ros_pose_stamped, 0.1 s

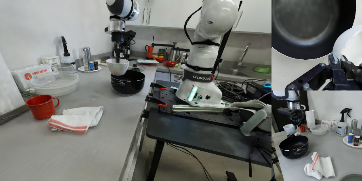R 437 -81 201, -9 21 -97, -41 88 23, 5. Camera 176 567 355, 18 -88 -45, -97 -23 7
pose: {position: {x: 0.4373, y: -0.0813, z: 0.2010}, orientation: {x: 0.214, y: -0.970, z: -0.112, w: 0.023}}
gripper: {position: 0.0053}

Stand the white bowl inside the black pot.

pose: {position: {x: 0.4128, y: -0.1295, z: 0.2039}, orientation: {x: 0.197, y: -0.974, z: -0.109, w: 0.024}}
gripper: {position: 0.0000}
